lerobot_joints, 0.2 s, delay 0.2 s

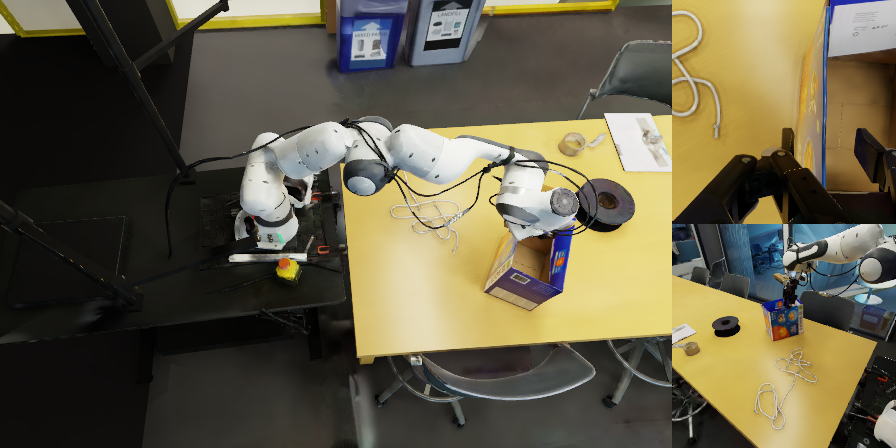R joints -12 48 -8 -64 23 114 92, 763 -164 248, 13 24 -96, 89 -46 0, 46. Camera 148 -702 1449, 4 45 -89, 100 -8 0
{"j1.pos": -11.7, "j2.pos": 47.7, "j3.pos": -8.0, "j4.pos": -64.5, "j5.pos": 22.7, "j6.pos": 113.6, "j7.pos": 91.5, "grip.pos": 54}

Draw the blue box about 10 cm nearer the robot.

{"j1.pos": -11.0, "j2.pos": 51.0, "j3.pos": -8.7, "j4.pos": -64.0, "j5.pos": 21.8, "j6.pos": 115.8, "j7.pos": 91.7, "grip.pos": 54}
